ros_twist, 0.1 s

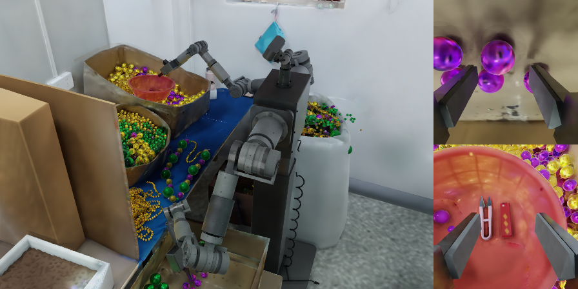R 812 -445 271, 75 -12 -65, -15 -99 0, 44. L 204 473 -157, -40 11 -91, -17 -98 -5, 42. Camera -299 1453 1258, 31 -76 -56, -93 -38 0

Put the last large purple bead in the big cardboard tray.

right_twist: {linear: {x: 0.000, y: 0.000, z: 0.000}, angular: {x: 0.00, y: 0.00, z: 0.00}}
right_gripper: {position: 0.043}
left_twist: {linear: {x: -0.010, y: -0.031, z: 0.222}, angular: {x: 0.06, y: 0.34, z: -0.04}}
left_gripper: {position: 0.040}
